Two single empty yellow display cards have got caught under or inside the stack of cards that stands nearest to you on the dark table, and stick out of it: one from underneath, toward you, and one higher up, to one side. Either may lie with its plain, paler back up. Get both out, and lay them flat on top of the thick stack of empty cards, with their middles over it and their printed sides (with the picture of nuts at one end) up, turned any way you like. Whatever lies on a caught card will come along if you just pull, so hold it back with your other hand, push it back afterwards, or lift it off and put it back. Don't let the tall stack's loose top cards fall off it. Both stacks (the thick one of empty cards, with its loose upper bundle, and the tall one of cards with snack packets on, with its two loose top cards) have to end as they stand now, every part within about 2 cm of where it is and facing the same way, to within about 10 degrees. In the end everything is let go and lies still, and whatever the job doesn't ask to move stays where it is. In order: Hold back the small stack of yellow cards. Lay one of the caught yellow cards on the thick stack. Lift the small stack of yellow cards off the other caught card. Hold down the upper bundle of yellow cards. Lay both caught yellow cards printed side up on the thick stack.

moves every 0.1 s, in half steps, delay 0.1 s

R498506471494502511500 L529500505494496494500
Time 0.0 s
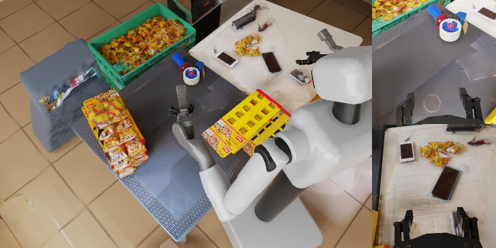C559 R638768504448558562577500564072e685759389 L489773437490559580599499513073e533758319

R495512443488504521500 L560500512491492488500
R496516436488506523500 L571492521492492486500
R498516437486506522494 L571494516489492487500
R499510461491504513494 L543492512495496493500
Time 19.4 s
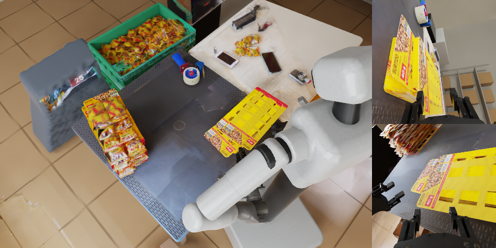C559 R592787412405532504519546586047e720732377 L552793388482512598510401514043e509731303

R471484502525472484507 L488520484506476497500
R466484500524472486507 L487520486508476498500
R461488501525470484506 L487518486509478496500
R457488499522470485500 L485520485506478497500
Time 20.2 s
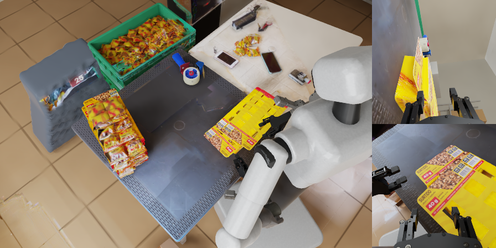C559 R578786410420557479487517598056e708744401 L549799383453502588502400503043e534741290

R442498507519468486506 L488514489504484497500
R442498507519466486500 L495504497
R442498507519466486500 L496500498e527490485
R441500509519468486500 Le533488482
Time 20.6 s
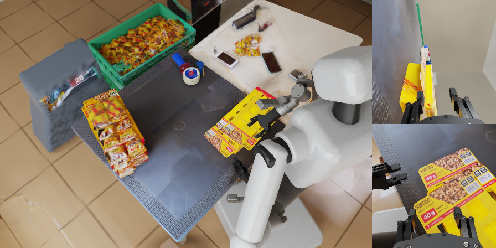C559 R567787410434568469465508593062e690748418 L548801381447500584500400500043e544742287

R442500507519468486505 L494504494
R442502507519468486505 L494502499
R446500507518470485506
R455500507514474487500 Le539488483
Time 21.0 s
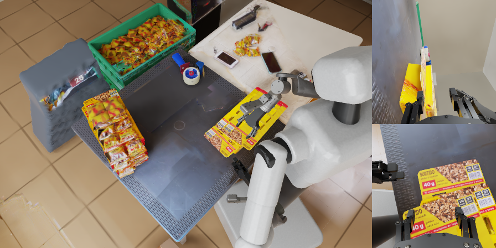C559 R557788410447577465447503585067e672745432 L547801381446501584500400501043e547741285

R463500509512480491500 Le548484479
R480500507509490496500 L493506492
R484500505507492495500
R485502503506490494500
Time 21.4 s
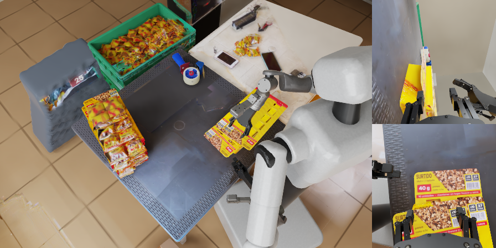C559 R550788410459584464436501576070e657738440 L547802381445501584500400501043e553739283

R479498505506490497500 Le540488485
R484498505506492497500 Le544486486
R485500503505492496500 L495504493
R485500503505492496500e470470518
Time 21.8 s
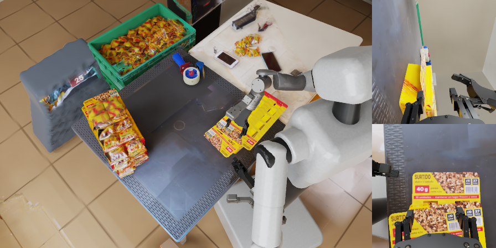C559 R547789410464586465431501572070e651735441 L547802381446501584500400501043e557738282

R486500504505492496500e470466518
R492498507505494498500 Le530490491
R495498504 Le529492493
L497502496
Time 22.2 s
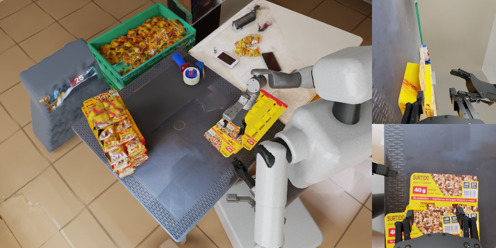C559 R545789410468588465427500569070e646731444 L547801381446500584500400500043e558738281

hold
hold
hold
hold
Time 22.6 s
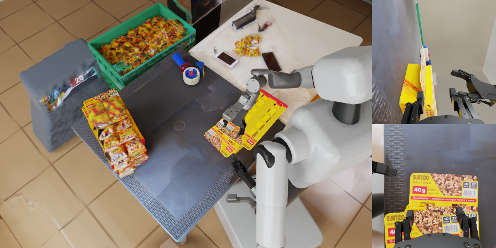C559 R545789411468588465427500569070e646730444 L547801381446500584500400501043e560737281

hold
hold
hold
R491524491 L492518514500500500495
R483548481500502500500 L485534528500500500495
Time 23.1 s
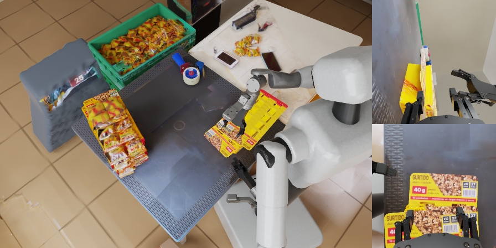C559 R545789411467588466427500569070e646731443 L547802381446501584500400501042e560738282

R485562473 L474530538
R487562474499504497500 L474522538
R494552485 L474512538e511518517
R502542492 L476506539e513514514
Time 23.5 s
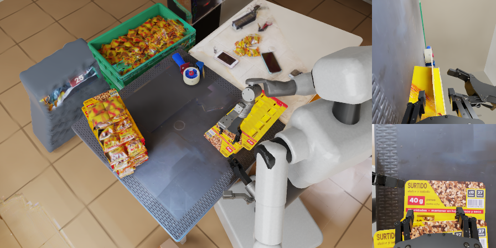C559 R541800407467588466429500570070e643735439 L543808388446501584500400501038e560743286

R505534503 L474502536
R507530504 L474498538
R505518503 L484496525502502501462
R504508500 L492494511501502503462
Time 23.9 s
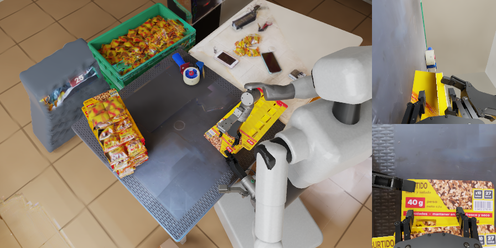C559 R542806407467588466429500570070e643737437 L539809394446501584499400501032e561745288

L498498504499500502475
L499498502500500500495
hold
hold
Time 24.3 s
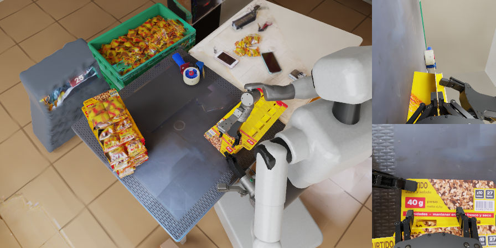C559 R542806407467588466429501570070e643738437 L538808395446501584500400501002e560746288

hold
L484498484
L467498468
L453500453e495476477
L446500445e497474476
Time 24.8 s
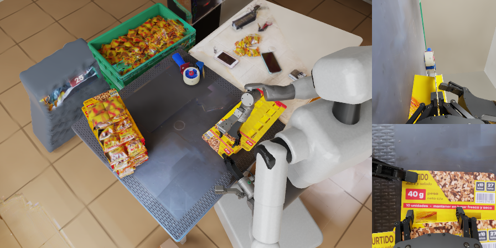C559 R542806407467588466429501570070e643738437 L536808393447501585499400501002e558744287

L444498444
L444498444
L444498444
L444500444
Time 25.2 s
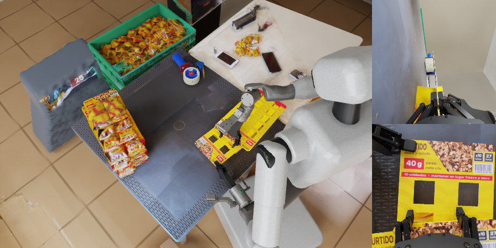C559 R542806407467588466429500570070e643738437 L525808382447501585499400501002e556739282

L444500444e501478485
L443500441e507480483
L442498439
L444496440
